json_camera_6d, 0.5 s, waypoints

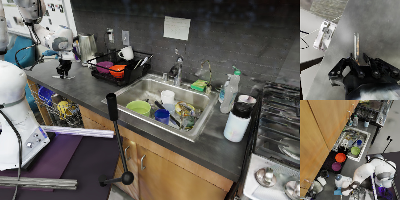R -615 -174 1167, -33 77 55, 17 -53 83, 46. Camera 644, 1 -84 -54
{"arm": {"position": [-0.615, -0.174, 1.167], "rotation": [-0.930, -0.366, -0.045, 0.167, -0.527, 0.833], "gripper": 0.046}}

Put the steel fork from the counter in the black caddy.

{"arm": {"position": [-0.617, -0.165, 1.169], "rotation": [-0.937, -0.347, -0.049, 0.154, -0.533, 0.832], "gripper": 0.046}}
